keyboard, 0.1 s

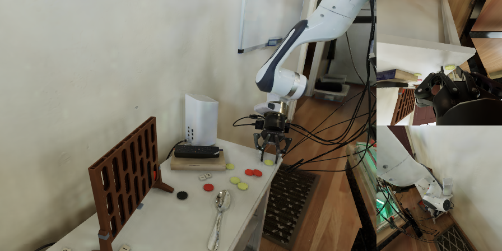R 296 494 764, -24 71 -66, 94 -1 -35, 46. Camera 507, 0 42 91, 100 0 0

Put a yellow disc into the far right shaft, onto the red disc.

-
